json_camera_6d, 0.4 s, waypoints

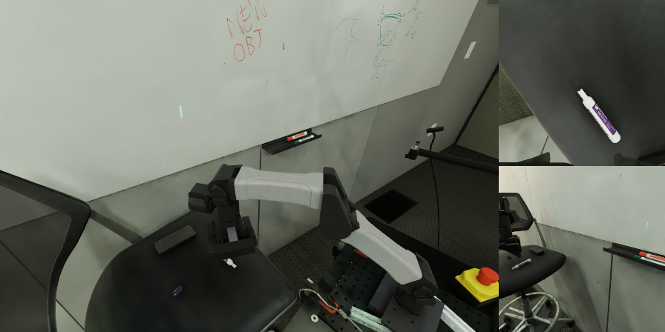R -59 214 714, 3 83 56, -97 15 -17, 74. Camera 646, 0 -82 -57
{"arm": {"position": [-0.059, 0.214, 0.714], "rotation": [0.226, 0.540, -0.811, -0.974, 0.148, -0.173], "gripper": 0.074}}

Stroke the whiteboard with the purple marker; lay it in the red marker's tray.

{"arm": {"position": [-0.057, 0.225, 0.718], "rotation": [0.231, 0.521, -0.822, -0.971, 0.173, -0.164], "gripper": 0.074}}
